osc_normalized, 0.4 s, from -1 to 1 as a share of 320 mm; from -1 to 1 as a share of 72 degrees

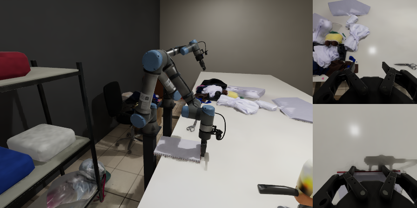R 434 -477 3, -1 0 -100, 3 -100 0, 88. L 373 359 420, 48 0 -88, -2 -100 -1, 88. Camera 418 -1400 665, -29 89 -35, 95 31 0

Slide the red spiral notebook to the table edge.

[-0.019, 0.000, -0.001, 0.000, -0.006, 0.007, -1.00, 0.000, 0.000, 0.000, 0.000, 0.000, 0.000, -1.00]
